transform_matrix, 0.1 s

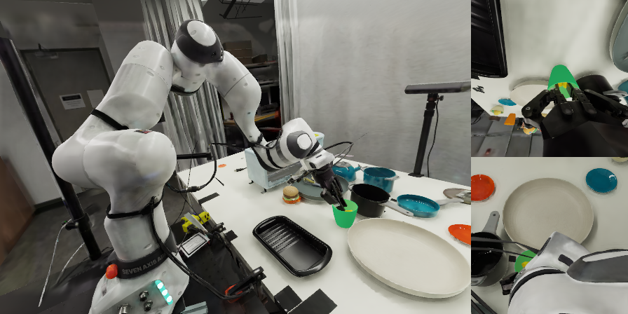R 599 -64 73, 18 -44 -88, 92 39 0, 26. Camera 61 -420 504, 40 86 -32, 87 -46 -16
matrix: -0.344 0.921 0.184 0.599 0.807 0.390 -0.443 -0.064 -0.480 -0.004 -0.877 0.073; gripper: 0.026

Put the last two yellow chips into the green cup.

matrix: -0.349 0.918 0.187 0.601 0.804 0.396 -0.443 -0.064 -0.481 -0.005 -0.877 0.075; gripper: 0.027
